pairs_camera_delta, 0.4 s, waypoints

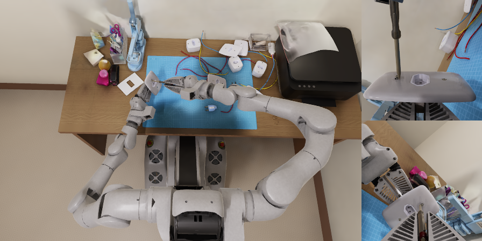R -67 -178 1190, -81 -22 55, -7 -88 -46, 12. L -164 -197 1297, 28 -89 37, 42 46 78, 12. Camera 1252, 2 -34 -94

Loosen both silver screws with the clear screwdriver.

R: position x=+4 y=-1 z=-2 rotation rx=-2.8 ry=-0.7 rz=+2.3 grip=-12 | L: rotation rx=-0.2 ry=+0.0 rz=+0.0 grip=-12
